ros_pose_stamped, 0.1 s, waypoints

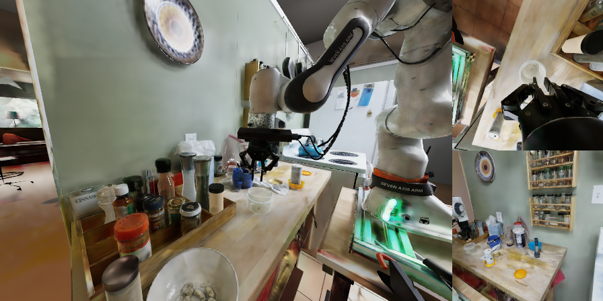R 355 314 125, 2 0 -100, 90 44 2, 26. Camera 109 742 316, 67 -72 -19, -73 -68 1
pose: {position: {x: 0.3545, y: 0.3142, z: 0.1255}, orientation: {x: 0.528, y: 0.849, z: 0.006, w: 0.008}}
gripper: {position: 0.0257}

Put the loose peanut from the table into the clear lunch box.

pose: {position: {x: 0.3446, y: 0.3072, z: 0.1738}, orientation: {x: 0.522, y: 0.853, z: -0.002, w: -0.002}}
gripper: {position: 0.0665}
